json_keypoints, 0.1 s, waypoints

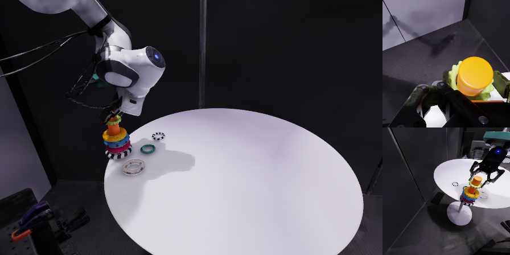R 501 255 161, -20 67 -71, 96 27 -1, 66. Camera 205 -498 539, 59 64 -49, 72 -69 -2
{"arm": {"points": [524.6, 174.6, 246.5, 459.8, 243.7, 161.4, 542.3, 266.7, 160.3]}}

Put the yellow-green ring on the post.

{"arm": {"points": [531.6, 178.9, 215.8, 485.7, 252.7, 130.0, 529.7, 265.9, 130.1]}}
